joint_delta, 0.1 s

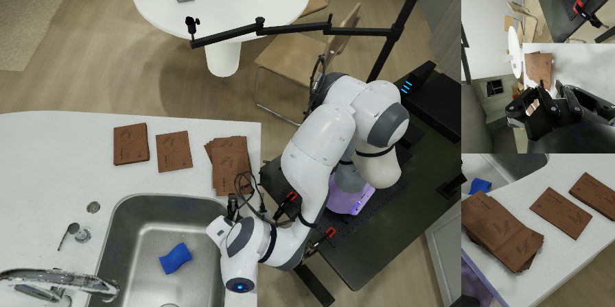R joints -19 14 24 -123 -48 87 60, 407 -161 58, -47 -73 -49, 27 41 -87, 36. Camera 681 196 1039, -33 -44 -84, -81 59 1

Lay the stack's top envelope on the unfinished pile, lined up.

R492496485452486546518501
